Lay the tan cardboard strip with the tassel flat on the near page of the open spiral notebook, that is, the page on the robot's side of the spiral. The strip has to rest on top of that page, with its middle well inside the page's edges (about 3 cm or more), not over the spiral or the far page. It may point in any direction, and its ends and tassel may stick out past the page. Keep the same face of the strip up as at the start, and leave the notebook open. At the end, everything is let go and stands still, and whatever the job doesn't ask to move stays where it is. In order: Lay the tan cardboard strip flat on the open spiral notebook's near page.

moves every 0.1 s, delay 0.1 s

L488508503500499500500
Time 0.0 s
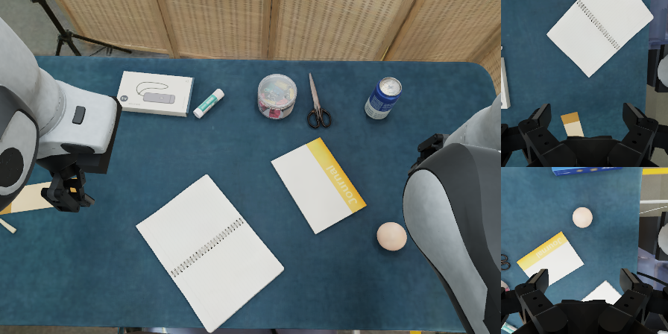C569 R568640288499600500493500400085e561557169 L443639299500600500493500400085e436557180

L475516505500498500500
L467522507500498500500
L470521507500498500500
L474518507500498500500
L473519507500498500500
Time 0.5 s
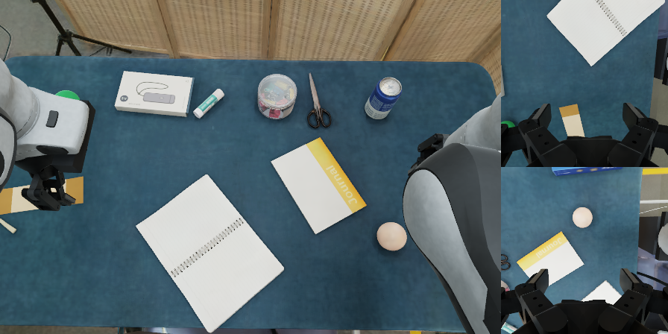C569 R568640288499600500493500400085e561557169 L430647301500600500497500400085e436555185

L471520507500498500500
L472521507500498500500
L472521506500498500500
L472521506500498500500
L473521506500498500500
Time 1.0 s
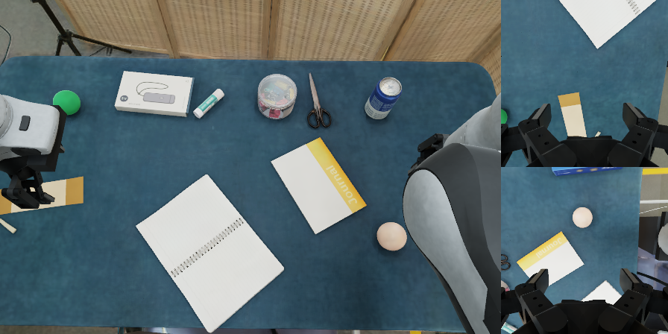C569 R568640288499600500493500400085e561557169 L416657305500600500501500400085e436551195

L473522507500498501500
L473522507499498501500
L473522507499498500500
L474522507500498500500
L475523507500498500500
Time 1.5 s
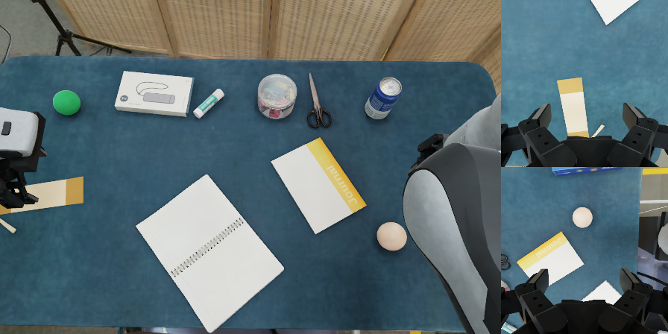C569 R568640288499600500493500400085e561557169 L401669308500600500506500400085e433549209

L476524506500498500500
L475525507500497500500
L476526507
L478526506500498499500
L478527506500497499500
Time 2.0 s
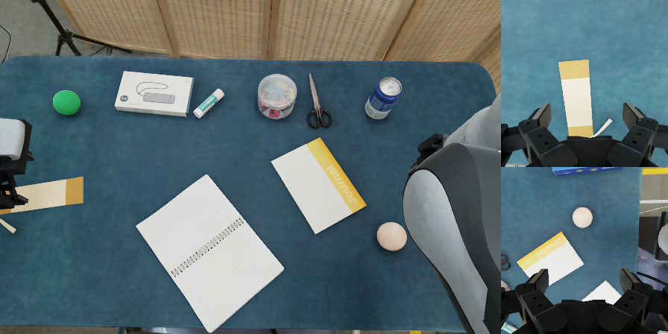C569 R568640288499600500493500400085e561557169 L389682311500600500510500401085e430549225

L479528505
L480529505500498500500
L484530505
L487527505500498500500
L491524504
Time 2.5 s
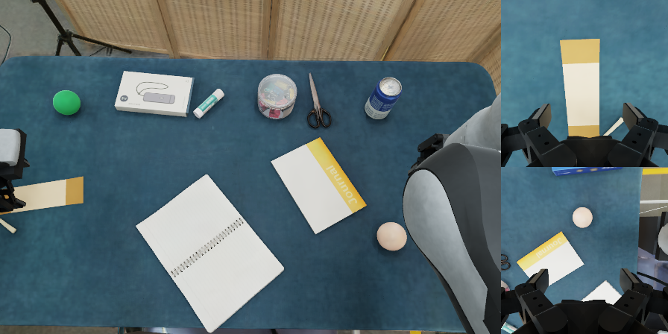C569 R568640288499600500493500400085e561557169 L379697313500600500514500401085e427554243

L493518503
L495510502500499500500
L497509501
L499510502
L499512501
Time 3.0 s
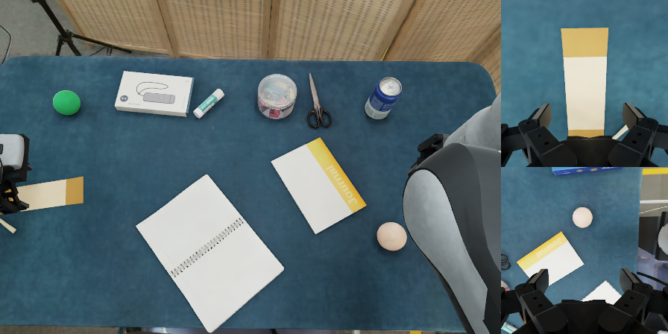C569 R568640288499600500493500400085e561557169 L376705314500600499516499401085e425558251

L498510501500499500500
L499507501
L499507501
L499509501
L499508501
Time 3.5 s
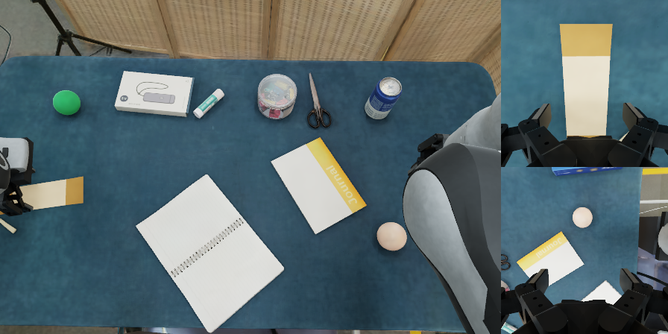C569 R568640288499600500493500400085e561557169 L376708314500600499517499401085e424560255

L499505501
hold
hold
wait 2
L499509499
L499518498
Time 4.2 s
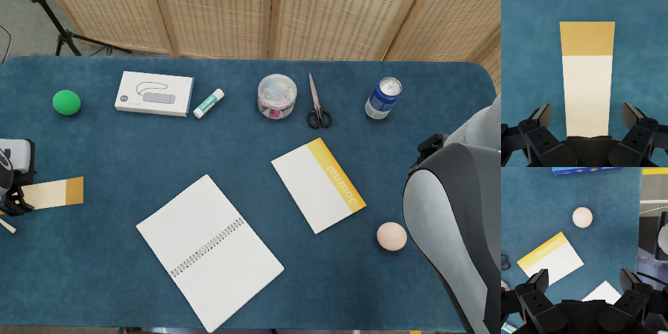C569 R568640288499600500493500400085e561557169 L375710314500600499517499401085e423561257

L498521499
L499517501
L500508502
L500505501
L500502500
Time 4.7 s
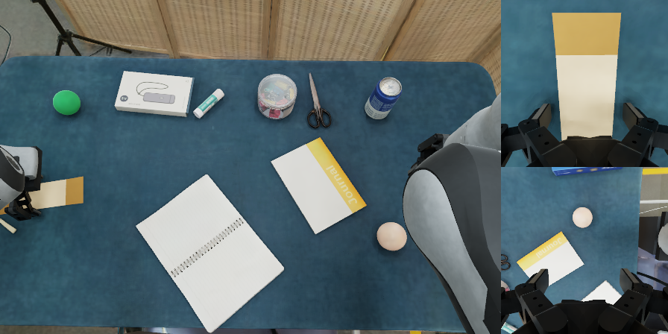C569 R568640288499600500493500400085e561557169 L375718313500600499517499401085e421565262

hold
L499499501501499500462
L499499500501499500462
L500499500500500500465
L501501500500500500475
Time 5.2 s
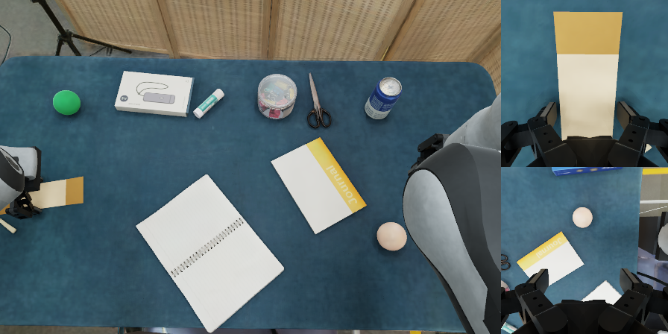C569 R568640288499600500493500400085e561557169 L375717313500600500518500402069e420565262

L501502500499500500481
L500500500499500500481
L500501500500500500481
L500500500
hold
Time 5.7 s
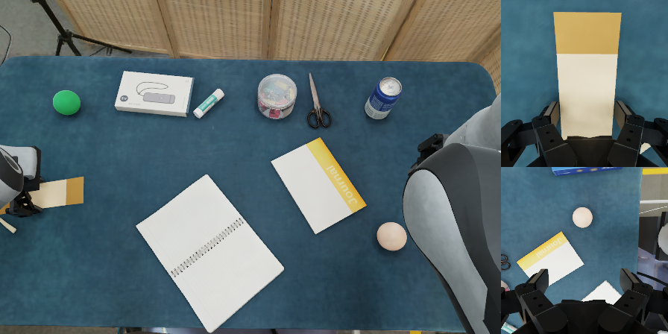C569 R568640288499600500493500400085e561557169 L375717313500600500518500402066e421564261

hold
hold
L500495500
L500489500
L502480499
L505475498
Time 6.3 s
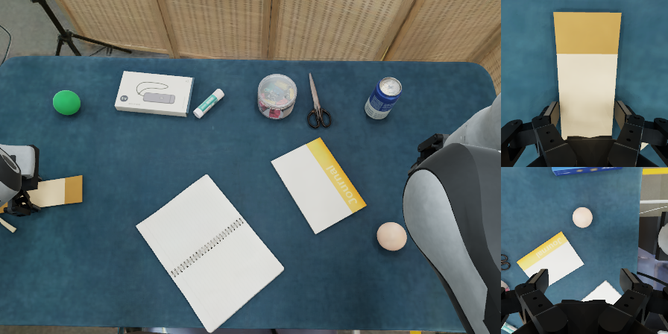C569 R568640288499600500493500400085e561557169 L375713314500600501517501402066e422563258

L509477496
L511481495
L507491496
L502497498
hold
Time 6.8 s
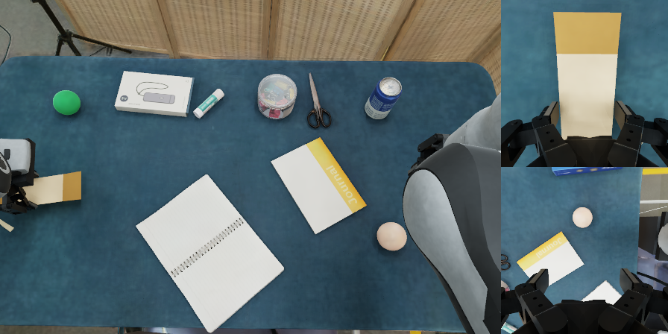C569 R568640288499600500493500400085e561557169 L378706312500600501518500402066e425558251

hold
hold
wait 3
L515499499499498500490
L530498497499496500490
L528497497
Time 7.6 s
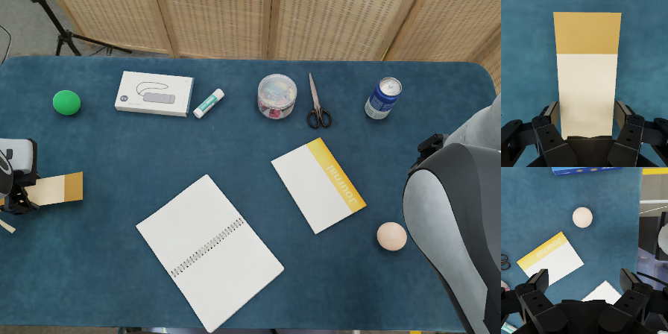C569 R568640288499600500493500400085e561557169 L382706312500600499520499402066e426557251

L524497495501498501490
L524498493501496501490
L537498493501496500490
L526498496
L520498495500497500490
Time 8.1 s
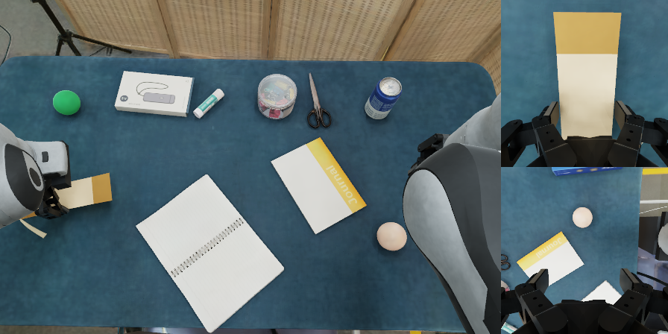C569 R568640288499600500493500400085e561557169 L398705309500600500525500403066e430554245

L525498494500496500490
L539498492500496500490
L526498495
L520499494500497501490
L525499493500496500490
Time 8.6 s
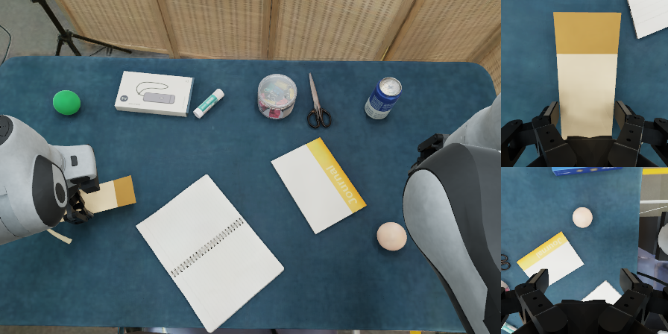C569 R568640288499600500493500400085e561557169 L411705307500600499531499405066e433552240

L538498490501496500490
L525498494
L520499493500497500490
L525500492500496500490
L538499488500496500490
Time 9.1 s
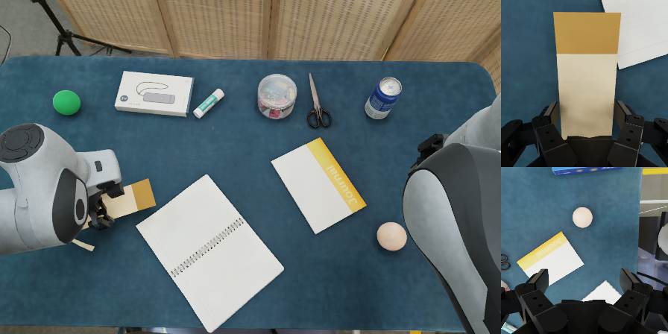C569 R568640288499600500493500400085e561557169 L424704303500600499537499407066e435551236

L525499492
L520499492501498500490
L524500491501496500490
L537500486500496500490
L525500491
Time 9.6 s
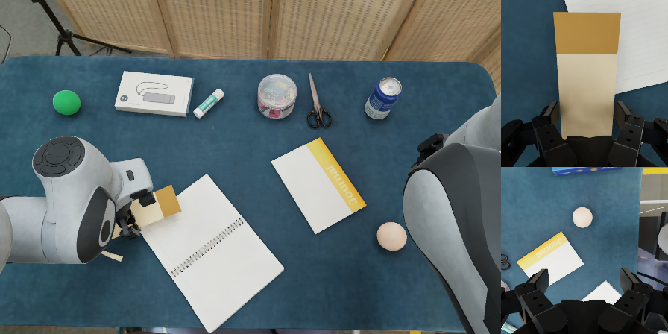C569 R568640288499600500493500400085e561557169 L442705296500600499543499410066e438550232

L520499493500497500490
L524500489501496500490
L536500485501496500490
L524500490501497500490
L520500491500497500490
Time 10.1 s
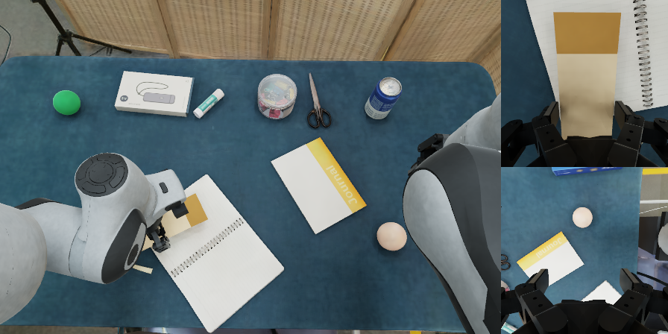C569 R568640288499600500493500400085e561557169 L454705291500600500548500412066e441549229

L524500488500496500490
L535501483500496500490
L524500489
L519500490500497499490
L523501487500496499490
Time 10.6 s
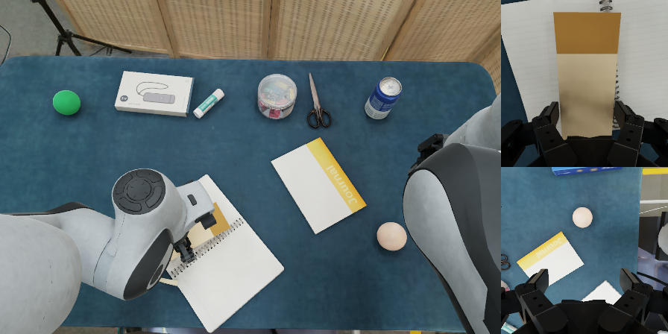C569 R568640288499600500493500400085e561557169 L466705286500600499553500415066e444549227

L534502481501496500490
L523501488501497500490
L519502489500497500490
L523503487500496500490
L534504481500496500490
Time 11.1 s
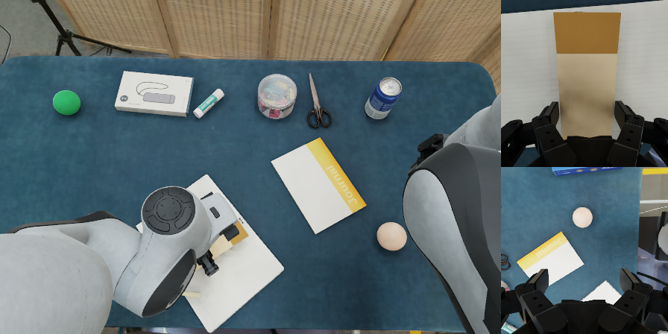C569 R568640288499600500493500400085e561557169 L478706279500600500558500419066e447549226

L523503488
L514506492500498500490
L513508492500497500490
L517510489
L514507492500498499490
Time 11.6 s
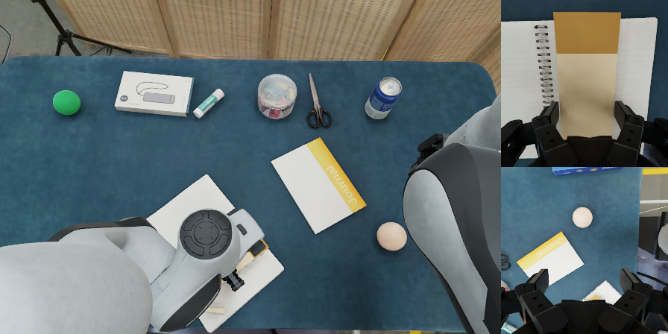C569 R568640288499600500493500400085e561557169 L489709272499600499562500422066e451550229

L509505495
L505502497
L503505499
L501506500
L500509500
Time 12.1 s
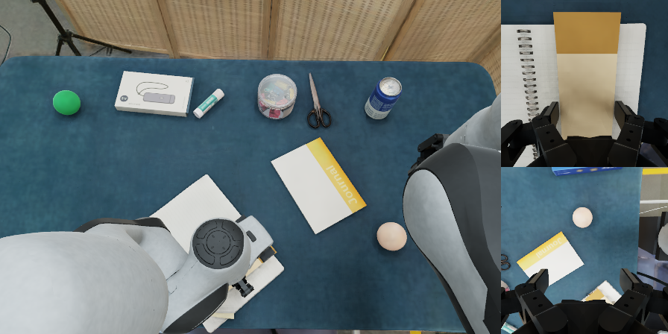C569 R568640288499600500493500400085e561557169 L493711269500600499563499423066e454552233

L501508500
L501507500
L501507500
L501504500
hold
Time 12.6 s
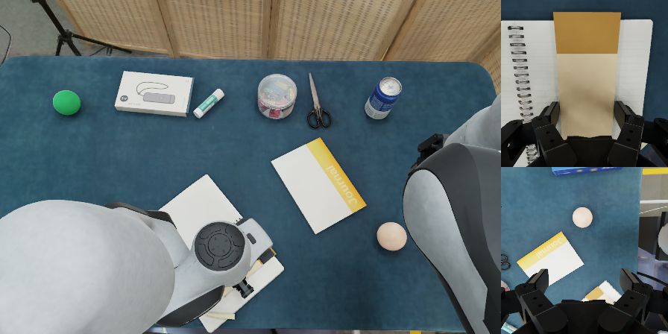C569 R568640288499600500493500400085e561557169 L493715269500600499563499423066e457554239

hold
hold
hold
L500499500501500500519
L500499500501500500519
L500500500500500500519
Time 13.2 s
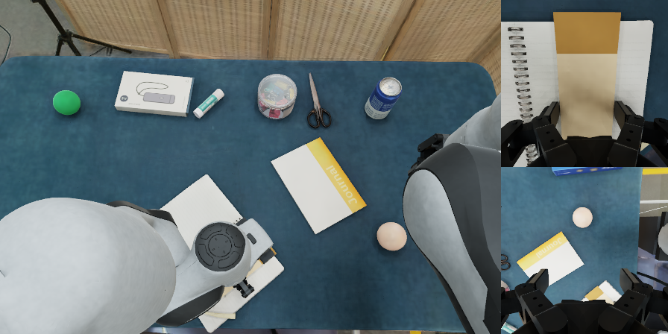C569 R568640288499600500493500400085e561557169 L493715269500600500563500423074e457554239

L499500501500500500512
hold
hold
hold
hold
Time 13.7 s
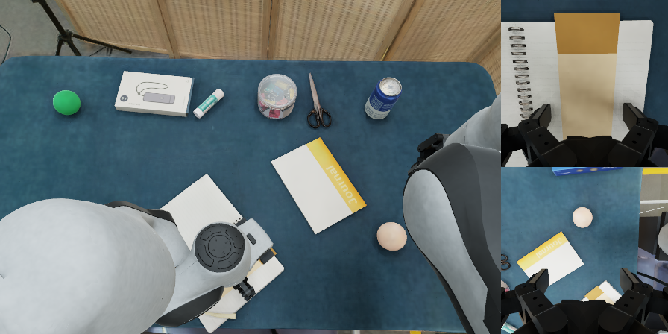C569 R568640288499600500493500400085e561557169 L493715269500600500563500423085e457554238

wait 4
L500493500
L501485500
L500468501
L500458501
L501455500
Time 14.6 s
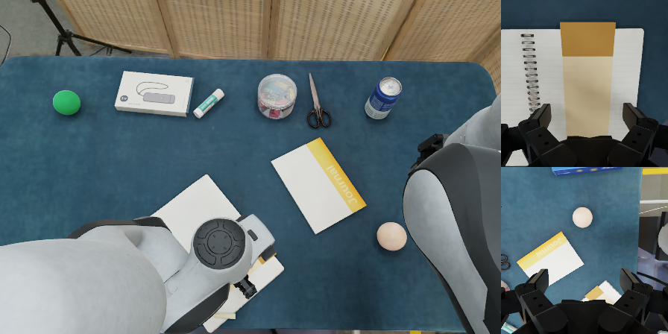C569 R568640288499600500493500400085e561557169 L494704270500600501564500423085e451551226

L501458500
L499480500
L500495499
L500505498
L501502500
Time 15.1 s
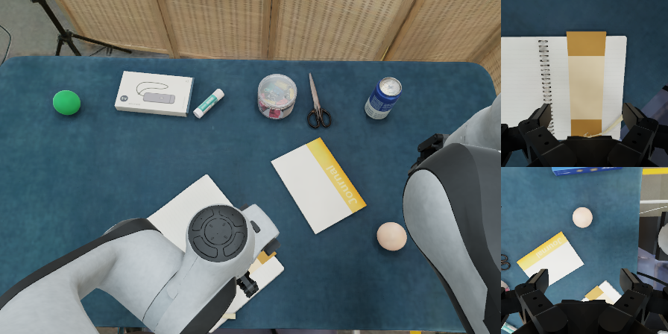C569 R568640288499600500493500400085e561557169 L494694270500600500563500423085e442549208

hold
hold
hold
hold
hold
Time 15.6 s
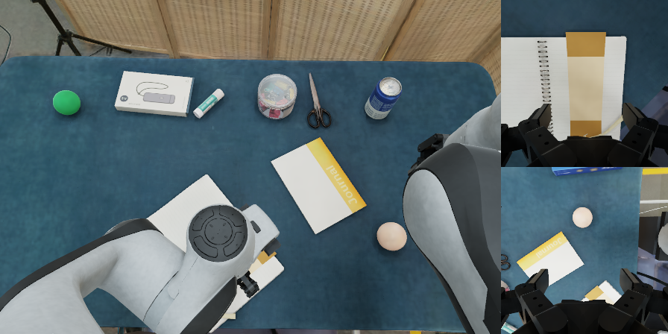C569 R568640288499600500493500400085e561557169 L494694270500600500563500423085e442549209

hold
hold
hold
hold
hold
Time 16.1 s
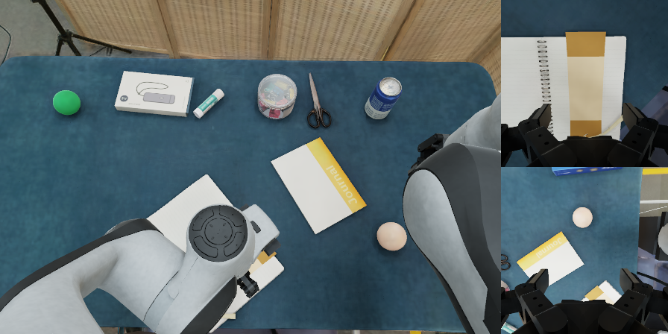C569 R568640288499600500493500400085e561557169 L494694270500600500563500423085e443549209

hold
hold
hold
hold
hold
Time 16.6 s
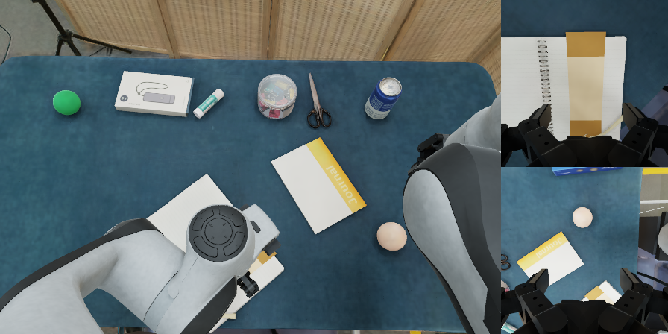C569 R568640288499600500493500400085e561557169 L494694270500600500563500423085e443549209

done
